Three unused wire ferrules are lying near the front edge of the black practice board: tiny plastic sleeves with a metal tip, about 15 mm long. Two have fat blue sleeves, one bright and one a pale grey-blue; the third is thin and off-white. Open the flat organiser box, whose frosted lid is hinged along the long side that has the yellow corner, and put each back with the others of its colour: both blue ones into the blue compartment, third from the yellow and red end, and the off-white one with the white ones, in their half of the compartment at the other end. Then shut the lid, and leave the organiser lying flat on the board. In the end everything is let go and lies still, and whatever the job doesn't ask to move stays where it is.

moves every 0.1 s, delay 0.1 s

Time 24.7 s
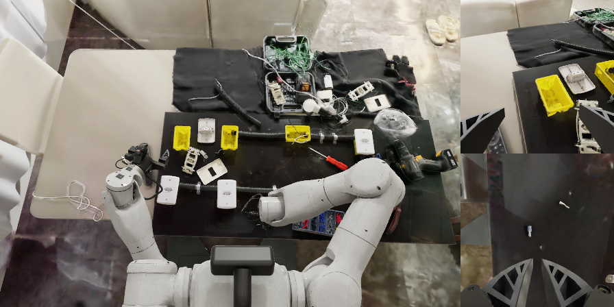C570 R540802290500600499498501600011e593680297 L432768354523560577596499472090e444760236

R492503496
R494503497e483495506
R495503498e481492507
R498502500
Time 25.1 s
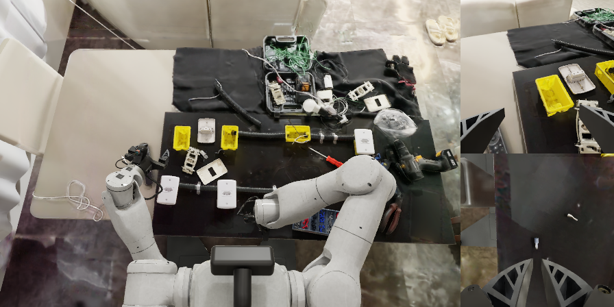C570 R536803288499600499498501600011e588681299 L432768354523560577596499472090e444760236

R497502499501499500500
R495502498
R496501498e489497503
Re491495502
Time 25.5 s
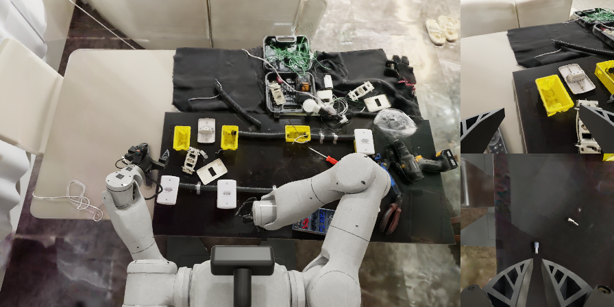C570 R535804287499600499497501600011e585680301 L432768354523560577596499472090e444760236

R502500502
R502500501
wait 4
R497506501500500499504
R495510501
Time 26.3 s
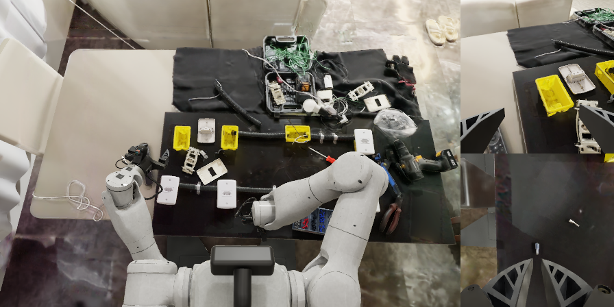C570 R535804288500600500497500600011e583680301 L432768354523560577596499472090e444760236

R493511499
R494509498
R495508498
R496507499e490502503
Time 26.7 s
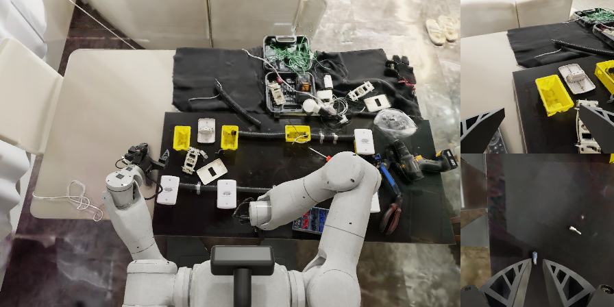C570 R533808288501600500497500600014e580683303 L432768354523560577596499472090e444760236

R496506499e490500503
R499506500
R499506500
R500506498
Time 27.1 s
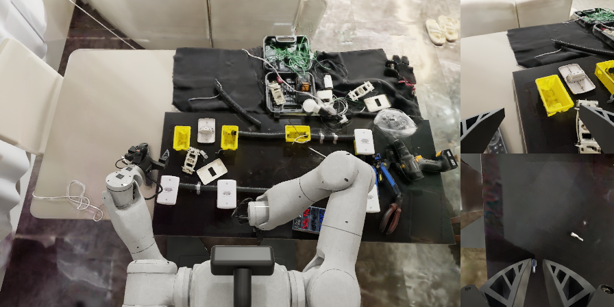C570 R532810288501600500497500600014e577684303 L432768354523560577596499472090e444760236

R499504498
R499502498
hold
hold
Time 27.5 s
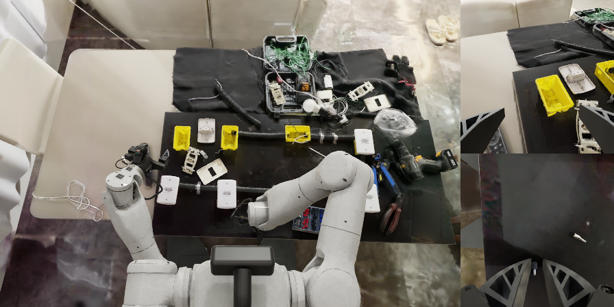C570 R532811288501600500497500600014e577685304 L432768354523560577596499472090e444760236

hold
hold
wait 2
R500500500500500501486
R500500500500500501486
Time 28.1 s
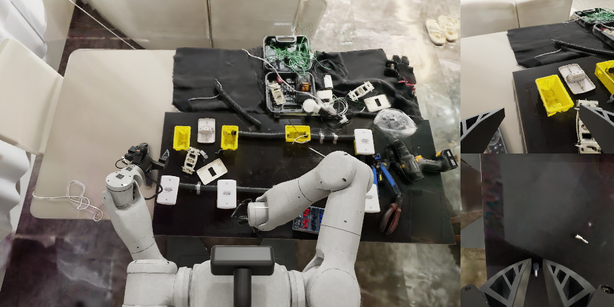C570 R532812288500600500497500600009e577685304 L432768354523560577596499472090e444760236

hold
hold
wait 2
R501492500
R500484501
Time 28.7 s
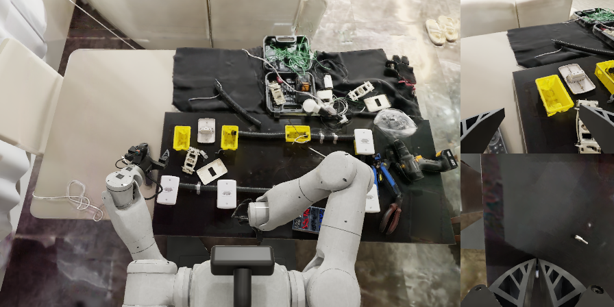C570 R532811288500600499497501600004e578684303 L432768354523560577596499472090e444760236

R502470502
R504461502
R502474502
R499491502
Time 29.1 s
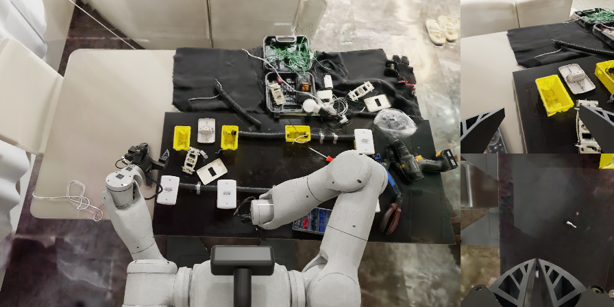C570 R534800288500600499497501600004e581676301 L432768354523560577596499472090e444760236

hold
R498499501
R498499501
R498499501
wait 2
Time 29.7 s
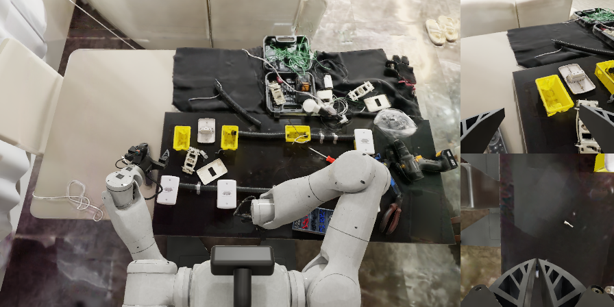C570 R534799288500600499497501600004e583674300 L432768354523560577596499472090e444760236

hold
R514498506499501500497
R528496510497503500497
R537495513497505499497
R536495513497505500497
R536495513497505500497
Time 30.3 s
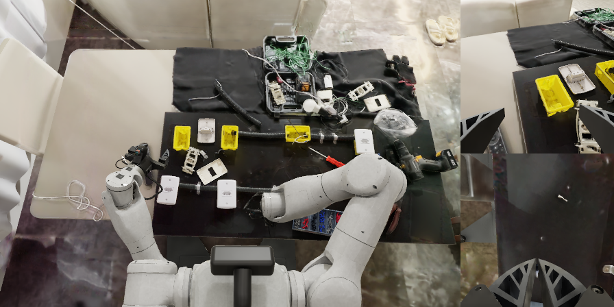C570 R544797291499600495500505600004e589669296 L432768354523560577596499472090e444760236

R537496513496505500497
R537498512496505500497
R538499511497506499497
R538499509497505499497
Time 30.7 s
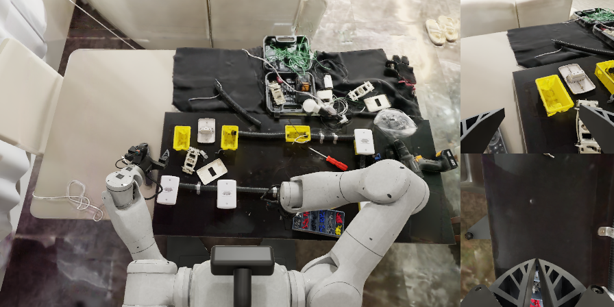C570 R558796295499599489506511599004e596664290 L432768354523560577596499472090e444760236

R538502507497504500497
R539504505498503500497
R539505503498503500497e518503488
R538507500498503500497e517505488
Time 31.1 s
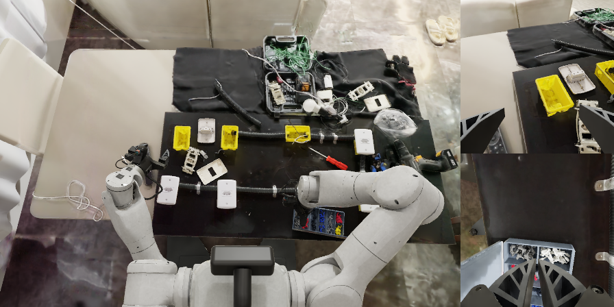C570 R573797297498599486510514598004e601662285 L432768354523560577596499472090e444760236

R537510498498503500497
R535510497498503499497
R523506498
R518505497
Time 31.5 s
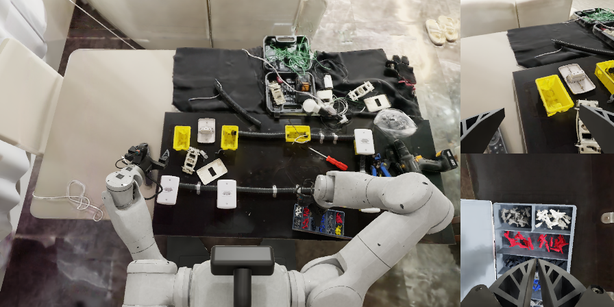C570 R586800296498599484513517598003e606664282 L432768354523560577596499472090e444760236

R517506497499501501497
R519506498
R516505498
R512504496498501499497
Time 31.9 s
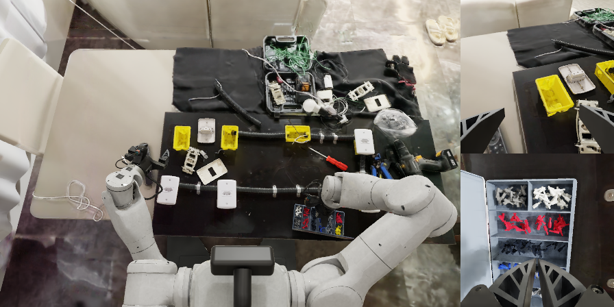C570 R592801296497599483514517597003e608665280 L432768354523560577596499472090e444760236

R509503497
R508503498
R508503497
R507503496
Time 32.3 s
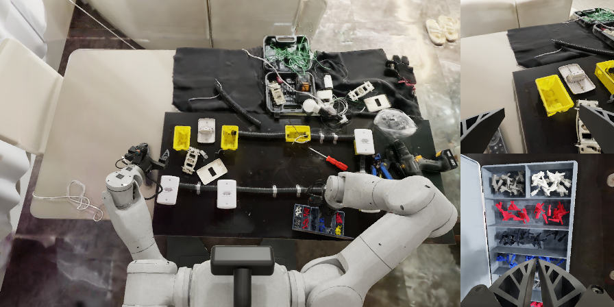C570 R595802295497598482515518597003e609665280 L432768354523560577596499472090e444760236

R507503497
R507503497
R505503497
R502502497
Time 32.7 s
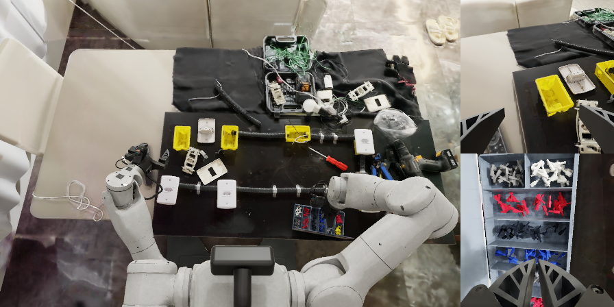C570 R598803295498598482515518597003e609666280 L432768354523560577596499472090e444760236

R501501498
R501501498
R501501498
R501501498
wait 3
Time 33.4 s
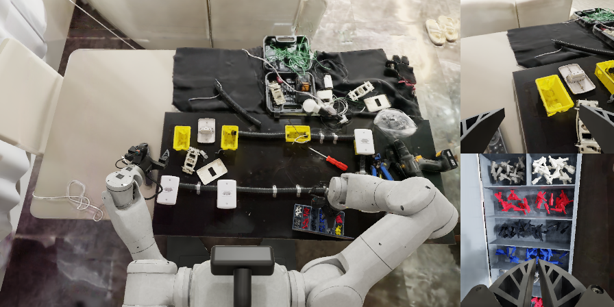C570 R598803294497598482515519597004e609666280 L432768354523560577596499472090e444760236

hold
R500504500
R500508500500501500497
R498509501
R498506501
R499505501
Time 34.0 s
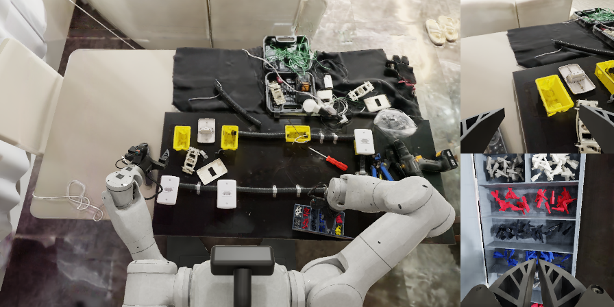C570 R598806294497598481516519597004e609668281 L432768354523560577596499472090e444760236

R499506502
R499506502
R499505501
R499503501
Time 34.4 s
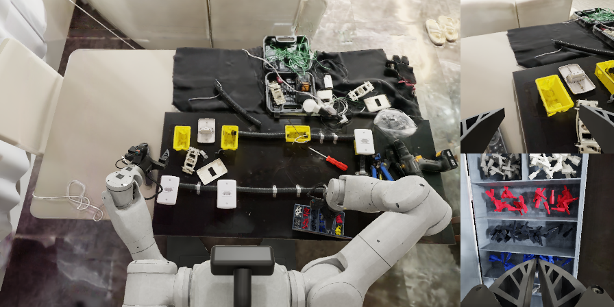C570 R598808294498598481516519597004e609670282 L432768354523560577596499472090e444760236

R498501501
R498500502
R499500502
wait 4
R499500500500500501514
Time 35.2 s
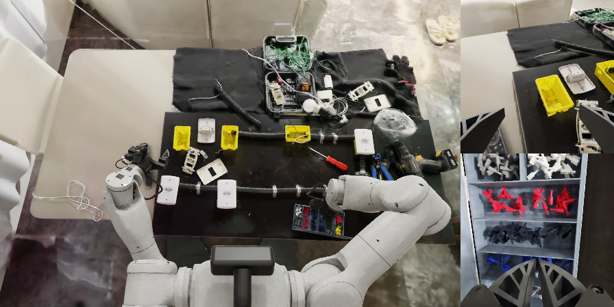C570 R598809294497598481516519597004e609671282 L432768354523560577596499472090e444760236

R499500500500500500507
hold
hold
hold
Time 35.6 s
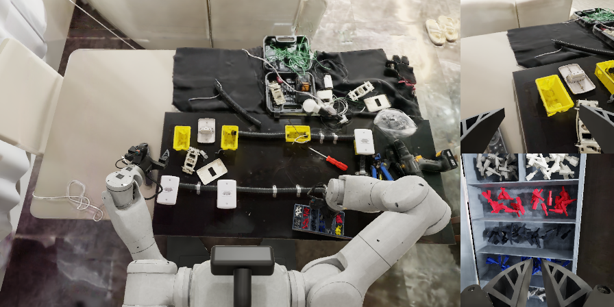C570 R598809294497598482516519597010e609670282 L432768354523560577596499472090e444760236

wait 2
R498486501
R497471502
R488471505501494501500
R480479504502489501500
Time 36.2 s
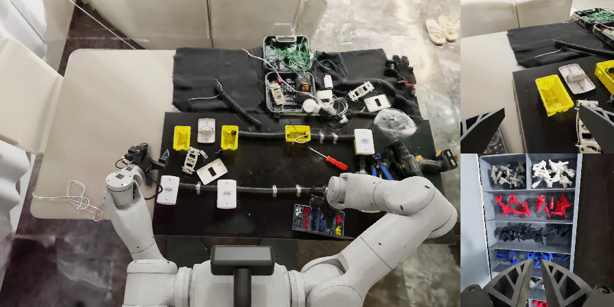C570 R596802295497598481515519597010e609666280 L432768354523560577596499472090e444760236

R471487503502484501500
R466491506503481502500
R463494505503480502500
R463495503503480502500
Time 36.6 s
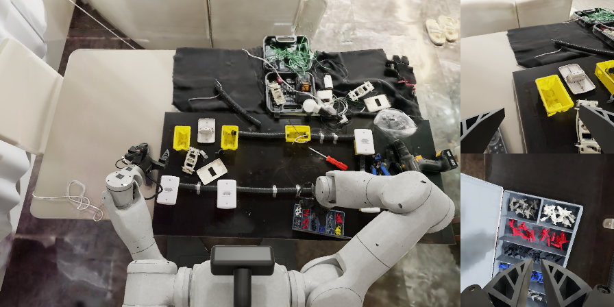C570 R585797297499599484492515598010e603661282 L432768354523560577596499472090e444760236

R463495503503480501500
R464494504503480501500
R464495504503480502500e484499510
R464496503503480502500e484500510
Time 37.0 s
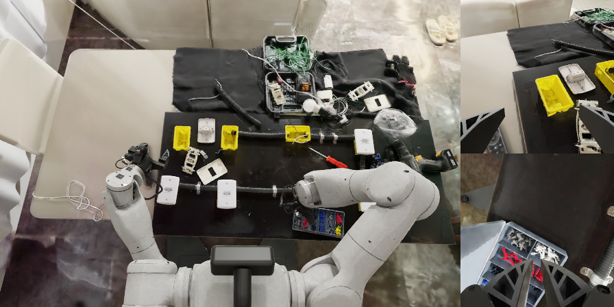C570 R572795298501599488468511594010e596659287 L432768354523560577596499472090e444760236

R465498502502481501500
R465499502503480501500
R465502502503482501500
R464505501502484501500
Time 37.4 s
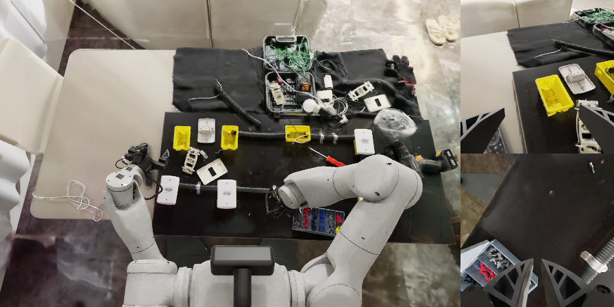C570 R556795300502600494441506580010e587659292 L432768354523560577596499472090e444760236

R469505502501487501500
R469507503502488501500
R467510502502488501500
R467511501502488501500e478515512
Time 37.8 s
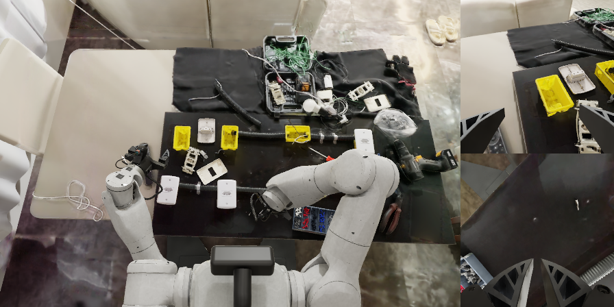C570 R543797301502600496427504568010e578662297 L432768354523560577596499472090e444760236

R478507502502492501500e487511507
R482507501501494501500
R483507503501494501500
R483507502501494500500
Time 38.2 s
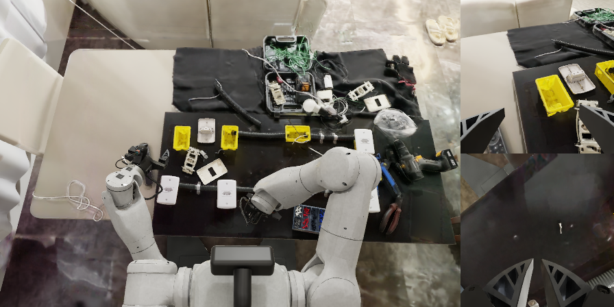C570 R534800301501600498419502559010e571666301 L432768354523560577596499472090e444760236

R486505502501495500500
R489504501501496500500
R491503502501497500500
R493503502501497500500
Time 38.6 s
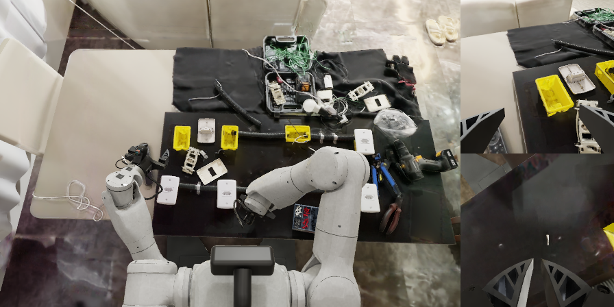C570 R529803301501600499416501554010e566669302 L432768354523560577596499472090e444760236

R494502502
R494502502501498500500
R494502502501498501500
R495502502501498501500
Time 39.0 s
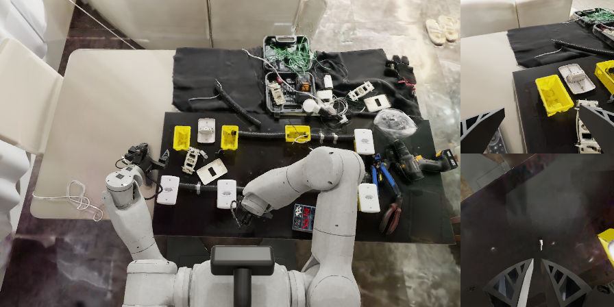C570 R526803301500600499414501551010e564670303 L432768354523560577596499472090e444760236

R497501502
R498501502
R499500502
hold
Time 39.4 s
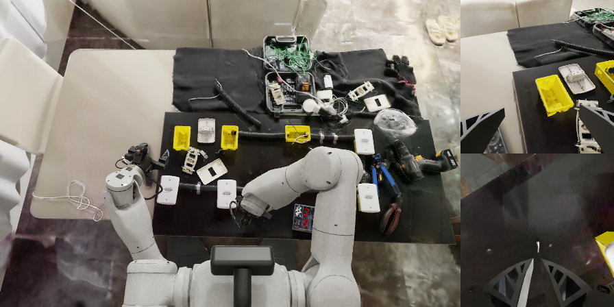C570 R525804301500600500413500550010e563671303 L432768354523560577596499472090e444760236

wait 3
R497506498500499500505
R496510496500499500505
R496512493
R497509495
R498508495
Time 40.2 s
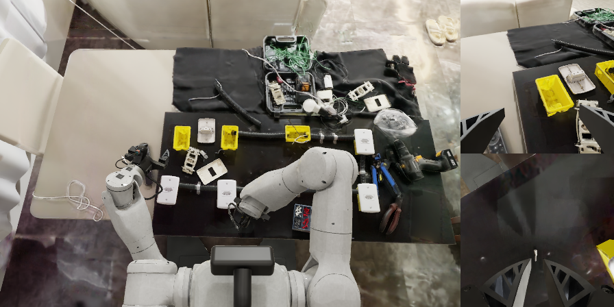C570 R524807300500600500413500549014e562673304 L432768354523560577596499472090e444760236

R498506497
R499506497
R500506499
R500507499
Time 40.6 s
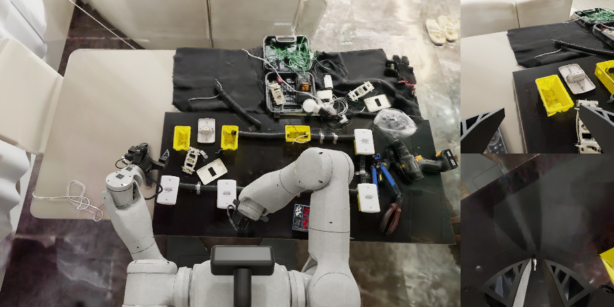C570 R523809299499600500413500549014e561675304 L432768354523560577596499472090e444760236

R501506500
R502504499
R502502500
hold
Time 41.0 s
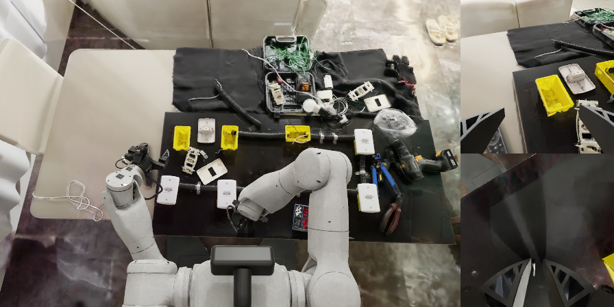C570 R523811299499600500413499549014e560677305 L432768354523560577596499472090e444760236

hold
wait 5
R500500500500500499486
R500500500500500500486
hold
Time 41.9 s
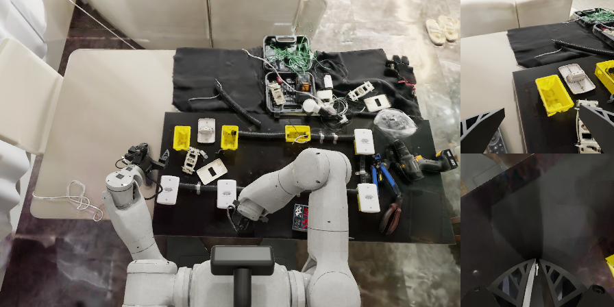C570 R523812299500600500413500549003e560677305 L432768354523560577596499472090e444760236

hold
hold
hold
R500492499
R500484499
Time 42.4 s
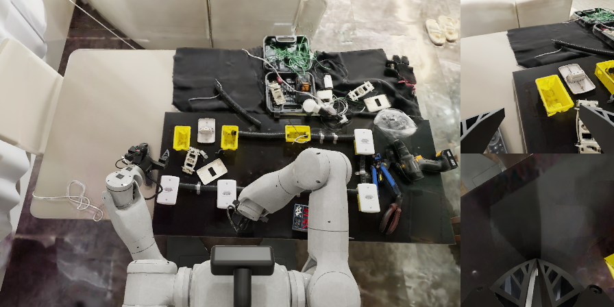C570 R523811299500600500413500549002e560676305 L432768354523560577596499472090e444760236

R502469501
R505460501
R503473502
R500491502
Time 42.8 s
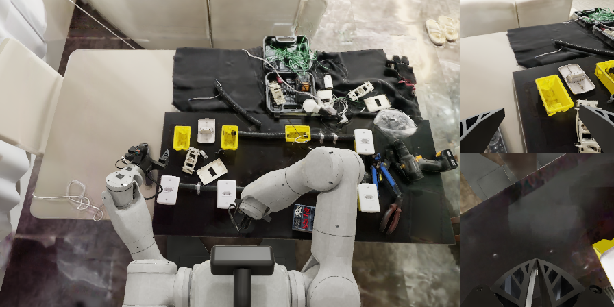C570 R525800298500600500413500549002e564668302 L432768354523560577596499472090e444760236

hold
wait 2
R509498502500508499499
R519497504499516499499
R525497505499519499499
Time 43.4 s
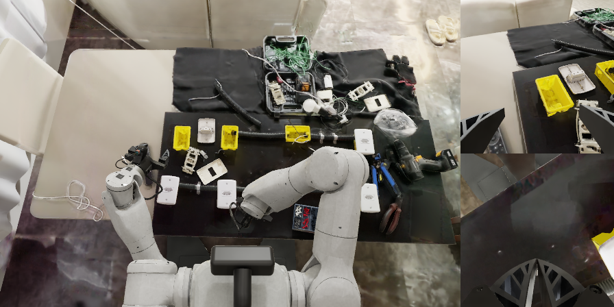C570 R527799298500600499417501555002e567666301 L432768354523560577596499472090e444760236

R526497505499519499499
R526497504499519499499
R526497505499519499499
R525497505499519499499
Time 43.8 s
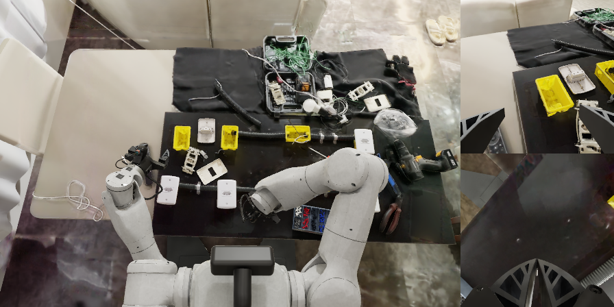C570 R537798300501600497435503576002e577666299 L432768354523560577596499472090e444760236

R525497505499519499499
R524498504499519500499
R524499504499519499499
R524500503499519499499
